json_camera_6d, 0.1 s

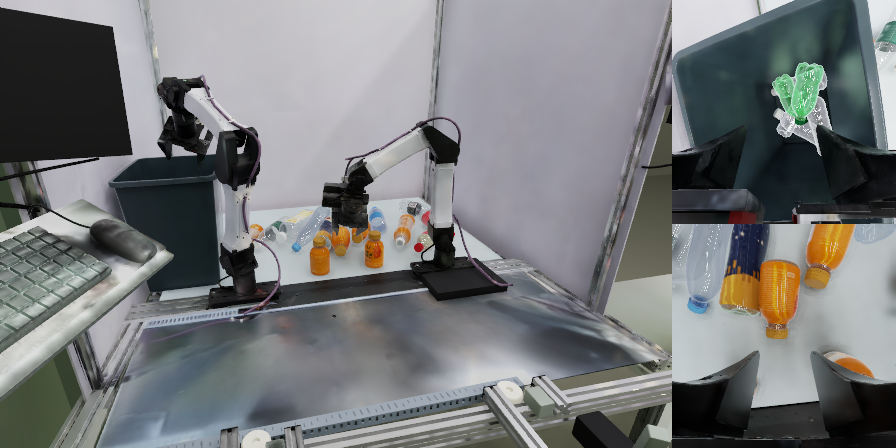R 37 22 1287, -9 34 94, 100 3 8, 62. L -459 -199 1181, -23 43 87, 96 26 13, 86. Camera 608, -2 -93 -37
{"right": {"position": [0.037, 0.022, 1.287], "rotation": [0.001, -0.940, 0.342, 0.996, 0.032, 0.083], "gripper": 0.062}, "left": {"position": [-0.459, -0.199, 1.181], "rotation": [0.170, -0.865, 0.472, 0.958, 0.258, 0.128], "gripper": 0.086}}

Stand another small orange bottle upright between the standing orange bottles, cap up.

{"right": {"position": [0.030, 0.024, 1.294], "rotation": [0.092, -0.926, 0.366, 0.993, 0.115, 0.039], "gripper": 0.062}, "left": {"position": [-0.459, -0.199, 1.181], "rotation": [0.169, -0.864, 0.473, 0.958, 0.257, 0.126], "gripper": 0.087}}
